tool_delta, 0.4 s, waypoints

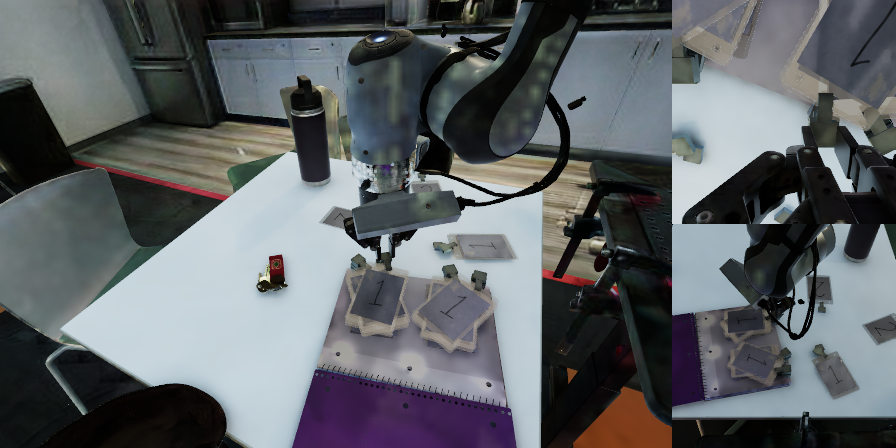R 58 403 435, 5 99 11, -99 6 -12, 20. Camera 467, -5 61 79, 100 7 0

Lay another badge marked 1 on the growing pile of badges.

R492489465498499482480
